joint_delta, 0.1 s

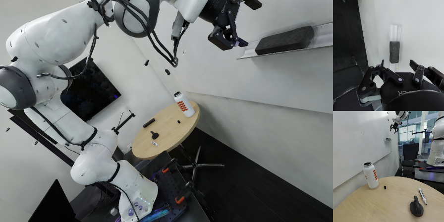R joints -25 -3 -7 -111 30 136 42, 600 -297 499, 61 4 -79, 79 -2 61, 87. Camera 260 -598 585, 12 92 -36, 77 -32 -55

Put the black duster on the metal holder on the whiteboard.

done
